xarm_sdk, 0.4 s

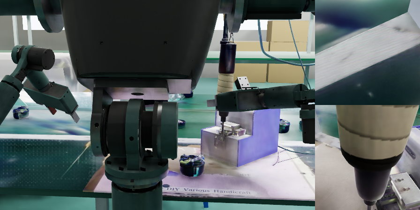R 138 -197 180, 84 49 -23, 50 -87 -1, 85. L 326 292 92, 67 -15 -73, -38 -91 -16, 86. Camera -778 -96 366, 97 8 -21, 8 -100 0
right.set_servo_cartesian([137.8, -197.5, 179.5, -176.4, -76.6, 26.2])
right.set_gripper_position(840)
left.set_servo_cartesian([326.1, 292.2, 91.7, -167.5, -41.7, -31.0])
left.set_gripper_position(849)

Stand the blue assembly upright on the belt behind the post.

right.set_servo_cartesian([95.2, -222.6, 190.7, -175.5, -76.3, 25.6])
right.set_gripper_position(848)
left.set_servo_cartesian([274.5, 217.5, 94.4, -180.1, -30.5, -46.8])
